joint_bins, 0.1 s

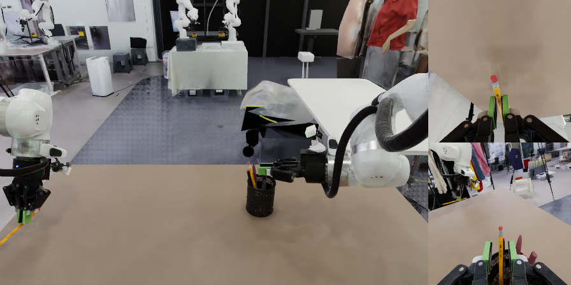R joints 10 17 -5 -124 103 110 -129, 603 -143 142, 29 94 -17, 93 -32 -19, 22. L joints -1 22 9 -103 6 100 20, 510 512 45, -46 9 -88, -21 -98 1, 6. Camera -108 -11 593, 89 1 -46, 1 -100 -1

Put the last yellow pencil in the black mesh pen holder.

127 126 127 126 126 127 128 69 126 126 127 131 127 123 126 1
